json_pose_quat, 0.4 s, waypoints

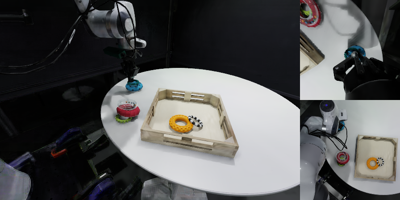R 561 277 57, 0 0 -100, -3 100 0, 13. Camera 169 -328 361, 57 64 -52, 75 -66 0
{"arm": {"position": [0.561, 0.277, 0.057], "rotation": [0.001, -0.014, 1.000, 0.001], "gripper": 0.013}}

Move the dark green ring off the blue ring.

{"arm": {"position": [0.526, 0.213, 0.059], "rotation": [-0.003, -0.018, 1.000, 0.000], "gripper": 0.000}}
